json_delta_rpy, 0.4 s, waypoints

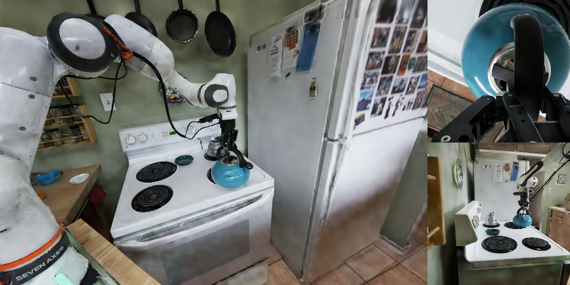R 648 -213 174, 0 0 -100, 98 -18 0, 28. Camera 9 -543 502, 78 51 -37, 52 -85 -8

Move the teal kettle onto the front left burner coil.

{"arm": {"position": {"x": -0.3, "y": 0.5, "z": 18.0}, "rotation": {"roll": 0.0, "pitch": 0.0, "yaw": 0.2}, "grip": 0.00}}
